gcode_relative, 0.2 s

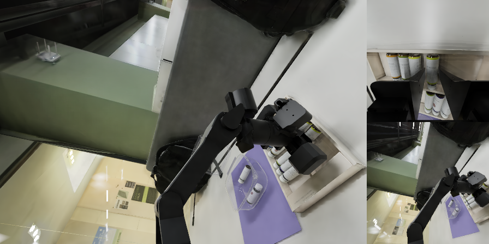R 528 -170 23, 23 1 -97, -97 -5 -23, 27. Camera 195 -382 390, 78 61 -13, 5 -28 -96

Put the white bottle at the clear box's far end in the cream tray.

G91 G1 X0.0 Y0.0 Z0.0 A0.0 B0.0 C0.0 S29.4
